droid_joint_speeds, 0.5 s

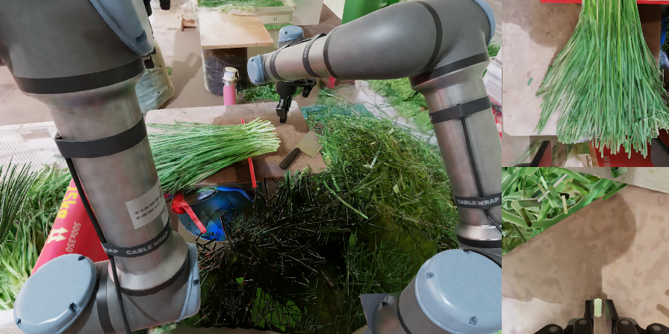R joints -65 -135 -73 -62 90 137, 734 -116 18, 0 0 -100, -92 39 0, 15. L joints -77 -101 -81 -88 86 94, 590 279 308, 1 -8 -100, -99 -15 0, 88. Camera -188 23 658, 72 -1 -69, -1 -100 0

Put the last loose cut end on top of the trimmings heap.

[0.00, 0.00, 0.00, 0.00, 0.00, 0.00, 0.84, 0.00, 0.00, 0.00, 0.00, 0.00, 0.00, 0.00]
